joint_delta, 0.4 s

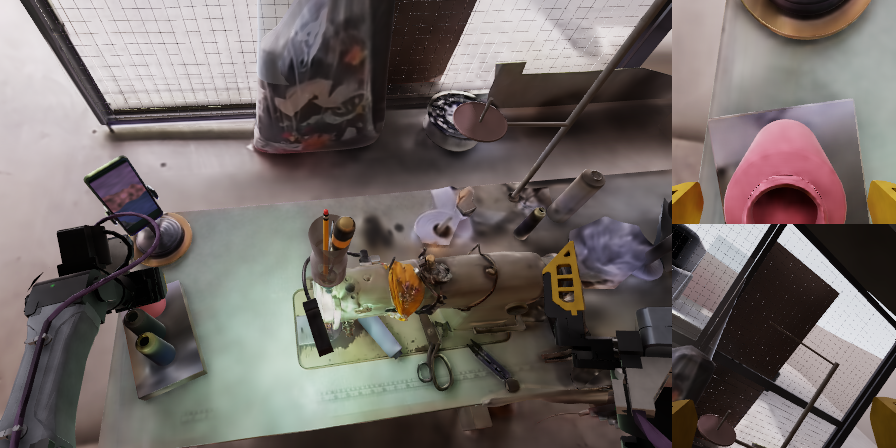R joints -25 48 88 -20 -19 -30, 210 -271 595, 94 -9 33, -27 -78 57, 76. L joints 10 103 85 -47 0 0, 423 304 133, 40 7 -91, 17 -99 0, 70. Camera 106 -7 852, 50 -11 -86, -13 -99 5

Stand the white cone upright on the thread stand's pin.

R500500500500500500501 L392405593313498573501
